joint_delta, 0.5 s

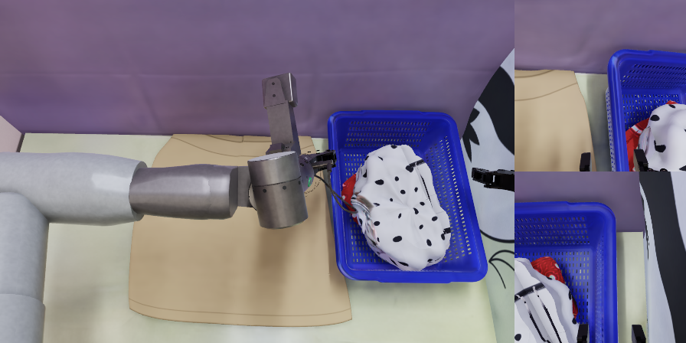R joints 85 80 -88 -108 113 49 -29, 482 -332 191, 53 14 -83, 15 -99 -7, 38. L joints -76 23 86 -107 -135 -12 73, 470 -31 175, 60 -25 -76, 14 -90 40, 38. Camera 131 18 831, 41 7 -91, 17 -99 0

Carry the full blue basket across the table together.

R500500499496499501501501 L500500500500498501500501
